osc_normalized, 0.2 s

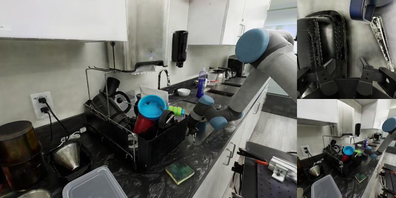R 685 -113 42, 43 0 -90, -90 0 -43, 50. Camera 282 675 588, 64 -68 -34, -73 -69 0

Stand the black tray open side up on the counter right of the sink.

[0.037, 0.002, 0.065, 0.005, -0.062, 0.003, -0.18]
